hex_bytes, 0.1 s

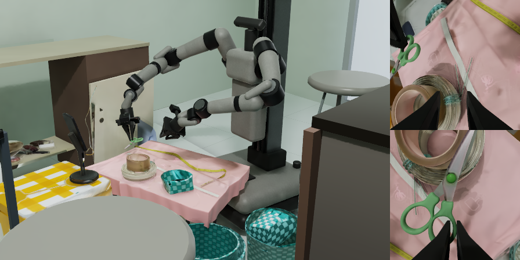R -284 707 1828, 16 93 -34, -99 15 -5, 7. L -133 681 1786, -57 69 45, 82 45 35, 27. Camera 832, 0 34 94, 100 0 0

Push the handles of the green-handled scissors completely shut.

7CA8F1892726818940FFF7EF80E7D47FF7F97FB992
